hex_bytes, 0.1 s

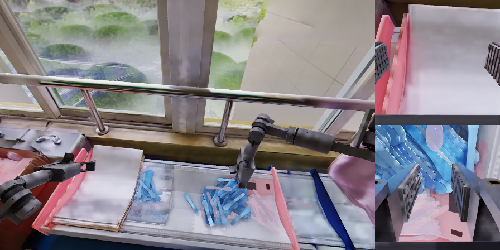R 245 729 400, 5 100 3, 10 -4 99, 29. L -420 647 439, 2 69 72, 100 1 -4, 81. Base. Camera 808, 2 69 72, 100 -3 0

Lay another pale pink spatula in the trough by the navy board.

84D7FF7FA8018007F39F9800800800800800800000800800800
